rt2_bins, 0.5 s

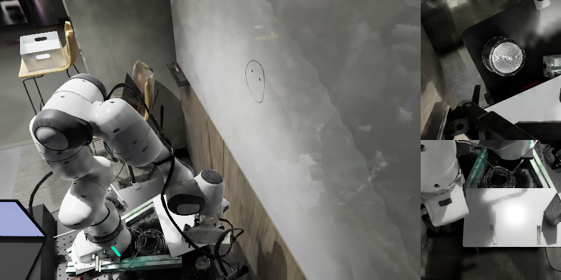R 312 -184 122, -15 -11 -98, -92 38 10, 89. Camera 153 -658 1107, 28 69 -67, 93 -38 0

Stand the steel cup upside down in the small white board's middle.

0 124 117 116 100 131 117 0
